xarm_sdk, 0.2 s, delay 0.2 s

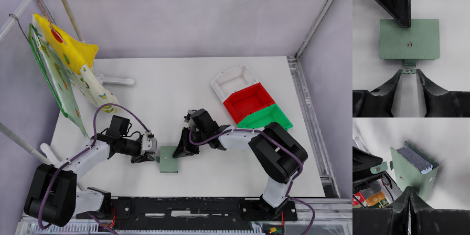R 206 38 40, 0 78 -63, 1 -62 -78, 0. L 192 126 55, 0 -82 -57, -100 0 0, 20. Camera -134 2 972, 48 3 -88, 1 -100 -3
right.set_servo_cartesian([206.0, 38.2, 40.1, -128.7, -0.5, 0.7])
right.set_gripper_position(0)
left.set_servo_cartesian([192.5, 126.3, 55.0, 179.8, -55.2, -89.6])
left.set_gripper_position(201)

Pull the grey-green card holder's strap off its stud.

right.set_servo_cartesian([204.7, 34.7, 35.3, -130.0, 0.0, 0.7])
left.set_servo_cartesian([191.3, 132.6, 46.3, 178.2, -52.5, -87.3])
left.set_gripper_position(159)
